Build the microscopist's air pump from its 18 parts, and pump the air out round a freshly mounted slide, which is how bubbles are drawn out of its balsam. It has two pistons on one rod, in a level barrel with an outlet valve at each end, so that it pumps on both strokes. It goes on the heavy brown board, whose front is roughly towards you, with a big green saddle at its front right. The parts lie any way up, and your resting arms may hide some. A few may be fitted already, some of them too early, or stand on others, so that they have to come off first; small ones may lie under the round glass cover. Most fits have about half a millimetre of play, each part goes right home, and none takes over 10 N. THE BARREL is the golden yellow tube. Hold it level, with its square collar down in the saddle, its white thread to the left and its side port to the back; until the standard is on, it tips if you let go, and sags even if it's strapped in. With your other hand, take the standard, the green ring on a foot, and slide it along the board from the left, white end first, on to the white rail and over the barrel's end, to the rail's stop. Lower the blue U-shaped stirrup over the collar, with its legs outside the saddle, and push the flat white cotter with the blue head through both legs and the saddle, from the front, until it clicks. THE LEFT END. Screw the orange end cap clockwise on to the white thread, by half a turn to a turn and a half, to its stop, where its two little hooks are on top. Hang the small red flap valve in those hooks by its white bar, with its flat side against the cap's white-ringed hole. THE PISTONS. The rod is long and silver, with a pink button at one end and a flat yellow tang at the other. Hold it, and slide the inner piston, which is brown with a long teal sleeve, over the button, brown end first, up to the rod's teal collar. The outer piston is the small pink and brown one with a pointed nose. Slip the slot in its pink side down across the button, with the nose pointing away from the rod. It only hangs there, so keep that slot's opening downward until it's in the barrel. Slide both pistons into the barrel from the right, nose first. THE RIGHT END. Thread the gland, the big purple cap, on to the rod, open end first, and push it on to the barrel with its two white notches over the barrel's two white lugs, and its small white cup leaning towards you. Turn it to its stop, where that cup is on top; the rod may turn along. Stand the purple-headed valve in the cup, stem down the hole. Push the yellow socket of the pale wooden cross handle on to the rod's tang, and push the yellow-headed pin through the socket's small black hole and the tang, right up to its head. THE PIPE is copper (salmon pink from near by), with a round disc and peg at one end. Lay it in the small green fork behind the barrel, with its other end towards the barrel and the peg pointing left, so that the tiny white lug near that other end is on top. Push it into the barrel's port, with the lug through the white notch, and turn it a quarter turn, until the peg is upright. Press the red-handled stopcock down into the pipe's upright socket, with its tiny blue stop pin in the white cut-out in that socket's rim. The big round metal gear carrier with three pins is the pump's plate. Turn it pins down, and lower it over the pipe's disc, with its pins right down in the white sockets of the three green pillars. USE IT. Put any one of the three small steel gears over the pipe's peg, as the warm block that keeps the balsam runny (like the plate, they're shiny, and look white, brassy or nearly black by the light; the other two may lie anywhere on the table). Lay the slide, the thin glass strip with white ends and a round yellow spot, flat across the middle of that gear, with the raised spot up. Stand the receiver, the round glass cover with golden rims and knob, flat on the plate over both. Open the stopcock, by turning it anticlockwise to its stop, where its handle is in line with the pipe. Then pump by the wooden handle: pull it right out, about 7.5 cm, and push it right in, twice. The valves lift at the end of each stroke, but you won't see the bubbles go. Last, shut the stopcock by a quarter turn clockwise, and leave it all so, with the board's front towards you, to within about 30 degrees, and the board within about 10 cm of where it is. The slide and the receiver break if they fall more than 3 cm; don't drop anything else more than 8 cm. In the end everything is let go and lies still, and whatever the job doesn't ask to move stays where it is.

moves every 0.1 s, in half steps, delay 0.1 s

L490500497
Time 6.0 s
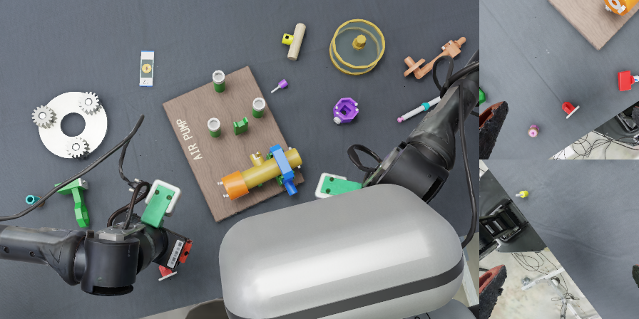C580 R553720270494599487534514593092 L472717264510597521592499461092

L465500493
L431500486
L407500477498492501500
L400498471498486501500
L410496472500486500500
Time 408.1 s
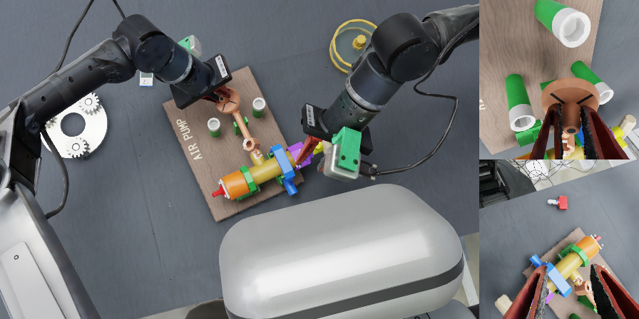C580 R529701289460577450408468523029 L496734324542590492584464540014

L509494506490502522490
L505494505494502515490
L507494506494502515490
L507494506491500518490
L507496504493502519490
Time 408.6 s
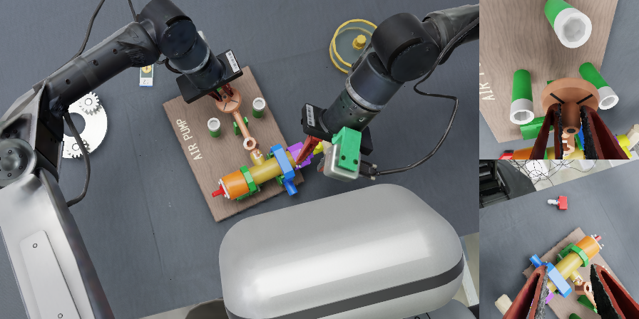C580 R529701289460577450408468523029 L497733325528595485589480542014

L507494504494502515490
L507494504494500513490
L505496503494500513490
L505496503494502513490
L505496503494502515490
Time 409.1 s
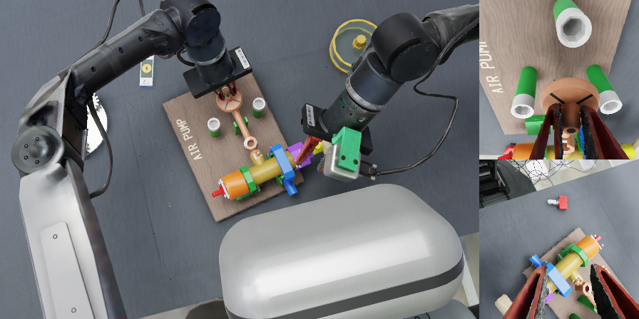C580 R529701289460577450408468523029 L498733325517597480590493542014

L505496503492500514490
L503496503496500509490
L503496503
L501496502
L499496502
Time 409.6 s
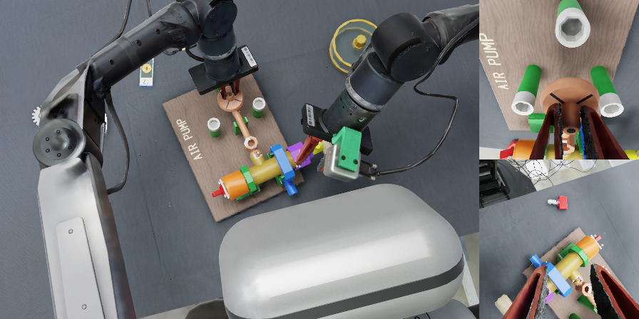C580 R529701289460577450408468523029 L499733325511597477591500542014

hold
L501496502
L499498502500500500540
L500498500500500500540
L500500500500500500540
L500500500500500500525
L500500500500500500511
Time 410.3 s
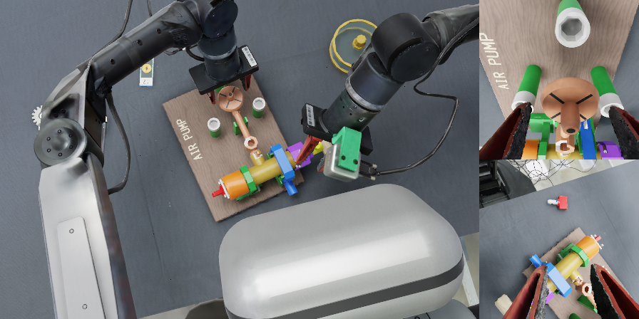C580 R529701289460577450408468523029 L499733325510597477591500542064

hold
hold
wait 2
L497472505
L495446511
L492416516
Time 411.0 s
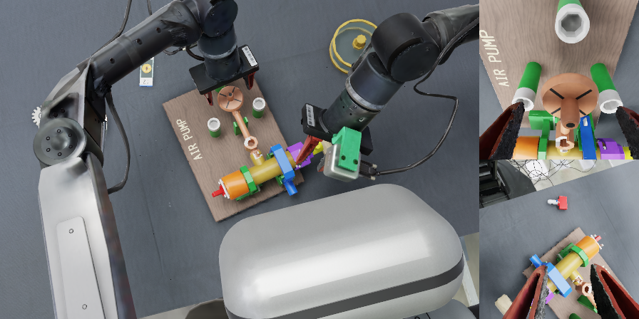C580 R529701289460577450408468523029 L499729325511596476591500542067

L492402516
L493434513
L494470509
L498492501
hold
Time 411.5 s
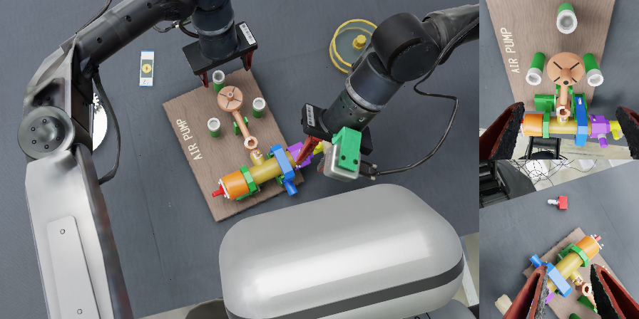C580 R529701289460577450408468523029 L498716328510597478591500542067

hold
L493506494498498499500
L476520488501488498500
L452540477501476496500
L427560464499466496500
L409572447497458495500
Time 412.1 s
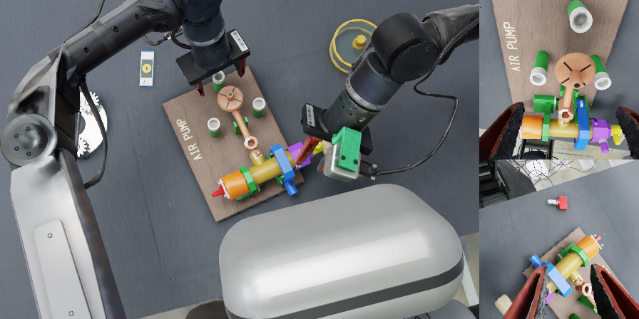C580 R529701289460577450408468523029 L492722324515597480584498554067

L403576429496454493500
L403572412494452490500
L408566401494452490500
L419554398492454492500
L434542404491460494500
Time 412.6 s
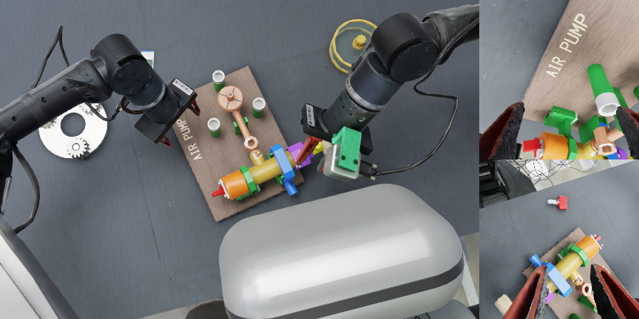C580 R529701289460577450408468523029 L476736305529595486556495583067

L450530423493470494500
L468518448497482497500
L481510476498492499500
L491504494
hold
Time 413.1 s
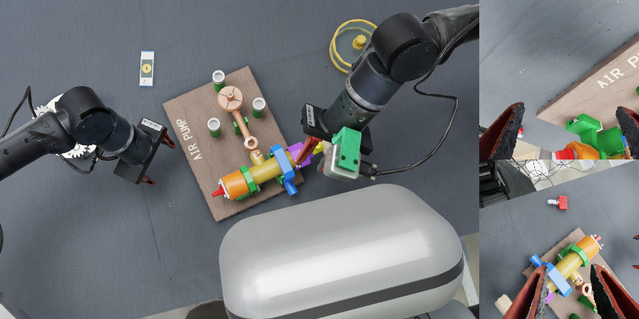C580 R529701289460577450408468523029 L469740294533594487543497590067

hold
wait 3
L504508491500498500500
L517524465498494499500
L533540430496490499500
L550550397493488496500
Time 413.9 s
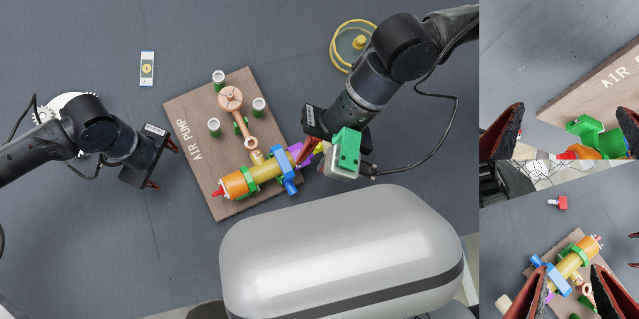C580 R529701289460577450408468523029 L473743289533594489540497592067

L562548376491486494500
L569536363490484489500
L572520362490484485500
L566504375490484483500
L554494398491486485500
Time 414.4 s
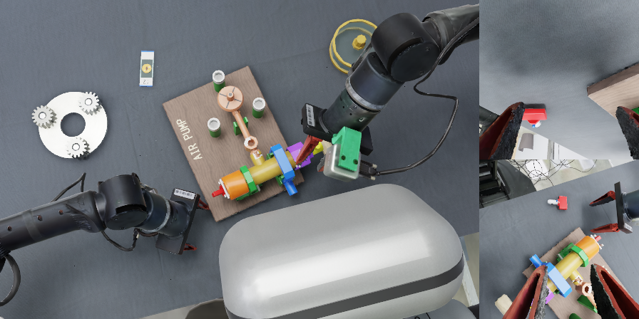C580 R529701289460577450408468523029 L490749260544589490525499597067

L532494434494492490500
L512498470
L500500492
hold
hold
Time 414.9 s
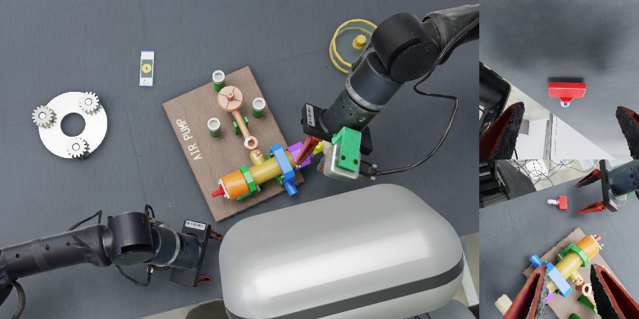C580 R529701289460577450408468523029 L494749252548587489522500598067

hold
L509512496498500493500
L531540494493500480500
L540568488491498473500
L533564484492498477500
L519536484492498490500
L506514491
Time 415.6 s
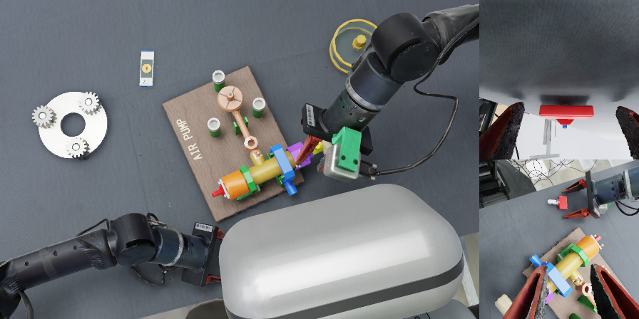C580 R529701289460577450408468523029 L500759250562577486522500598067

L502502499
hold
hold
hold
L501502502500500500460
L499502502500500500460
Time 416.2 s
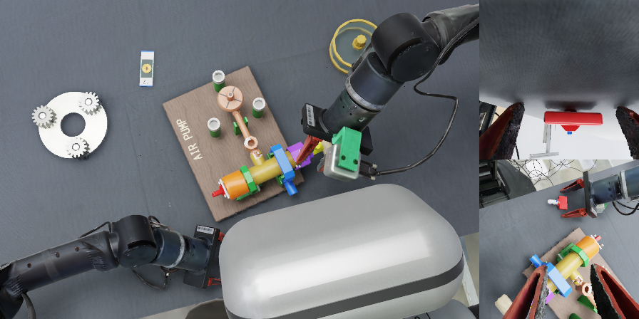C580 R529701289460577450408468523029 L501759250562577486521500598053

L500500500500500500460
L500500500500500500463
L500500500500500500464
L500500500500500500464
L498460499
